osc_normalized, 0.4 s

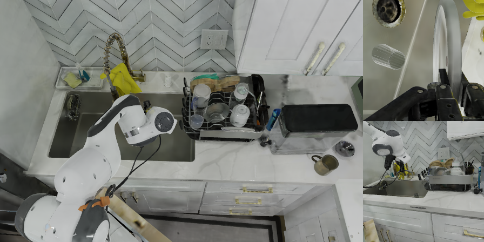R 474 252 155, 29 57 -77, 42 65 64, 12. Camera 54 -250 1178, 41 30 -86, 60 -80 0

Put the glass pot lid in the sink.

[-0.013, 0.315, -0.492, 0.091, -0.051, 0.148, 1.00]
